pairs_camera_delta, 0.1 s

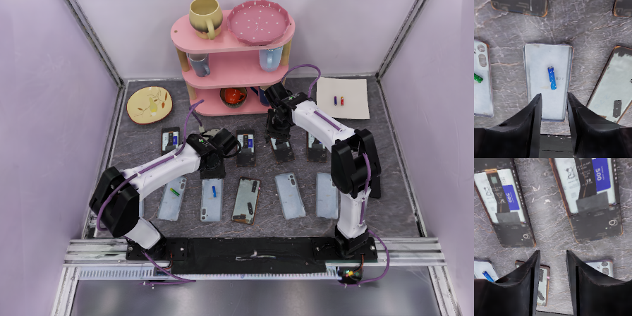R 126 -65 1031, -10 18 98, 98 19 7, 28. L -81 59 976, -3 13 99, 100 -5 4, 27. Camera 989, -4 -46 -89

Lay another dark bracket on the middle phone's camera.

R: position x=-12 y=+44 z=-4 rotation rx=-5.1 ry=+3.2 rz=+0.6 grip=+1 | L: position x=-3 y=+13 z=+3 rotation rx=+4.0 ry=-1.8 rz=-1.4 grip=+1
